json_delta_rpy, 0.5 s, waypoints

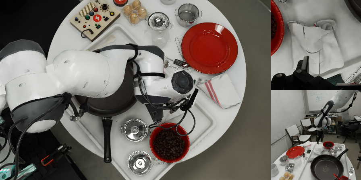R 620 -211 167, 4 17 -99, 26 95 17, 84. Camera 305 -415 1409, 19 23 -96, 77 -64 0

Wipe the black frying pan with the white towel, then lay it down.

{"done": true}
